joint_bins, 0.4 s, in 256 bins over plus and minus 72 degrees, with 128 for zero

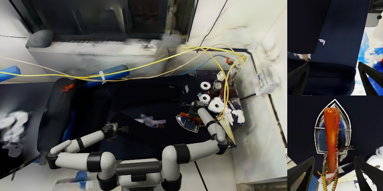R joints -48 71 -53 -93 2 32 -65, 432 -416 167, 0 1 -100, 91 -41 0, 71. L joints -54 73 -75 -141 -6 58 -57, 299 182 179, -2 0 -100, -100 -1 2, 89. Camera -97 -33 1386, 51 -1 -86, -7 -100 -2

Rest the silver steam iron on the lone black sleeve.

130 129 127 125 128 130 130 202 128 128 128 128 128 128 128 253
